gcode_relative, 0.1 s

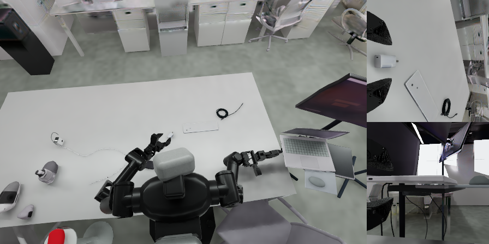R 261 -727 155, 6 -100 0, 1 0 -100, 49. L 493 61 108, 71 -49 -50, -57 -82 0, 62. Camera -107 -37 1415, 48 -3 -88, -9 -100 -2

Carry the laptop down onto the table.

T1 G91 G1 X0.5 Y-5.7 Z1.0 A0.0 B0.0 C0.0 S49.9
T2 G91 G1 X0.0 Y0.0 Z0.0 A0.0 B0.0 C0.0 S62.4
